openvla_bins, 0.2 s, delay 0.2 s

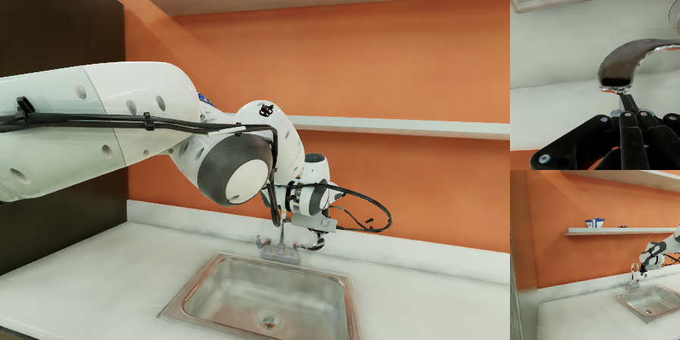R 234 237 907, 21 80 57, -90 -7 42, 0. Camera 454, 5 -99 -15

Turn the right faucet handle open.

119 129 112 124 127 130 0
